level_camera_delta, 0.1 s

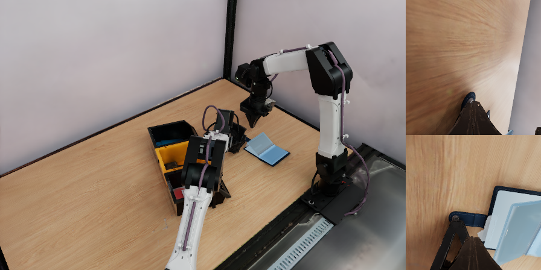R 186 728 931, -4 100 -1, 78 3 -62, 0. L 153 783 925, 53 53 66, 37 -85 38, 0. Camera 796, 0 64 77, 100 0 0

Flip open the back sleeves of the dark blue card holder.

R508518501479515494501 L494527488490499503501
